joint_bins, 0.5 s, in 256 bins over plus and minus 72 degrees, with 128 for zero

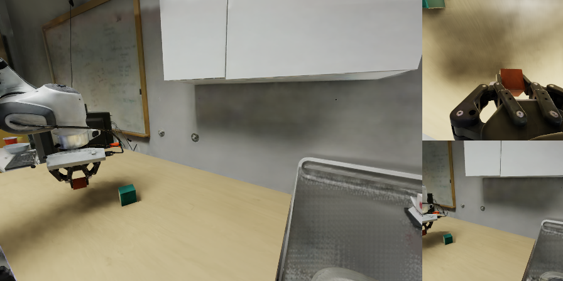R joints -8 -4 17 -154 35 153 -92, 425 91 59, 8 27 -96, -93 36 3, 40. Camera 197 -596 365, 84 48 -24, 50 -87 2

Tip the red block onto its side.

128 134 110 127 179 110 67 0
